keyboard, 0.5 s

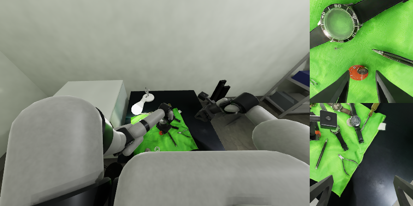R 282 477 384, -34 86 38, 74 -1 68, 89. L 58 661 360, 0 100 -1, 72 -1 -69, 38. Base. Camera 687, 0 71 70, 100 0 0

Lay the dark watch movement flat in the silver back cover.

L> d4 f8 s2 x1
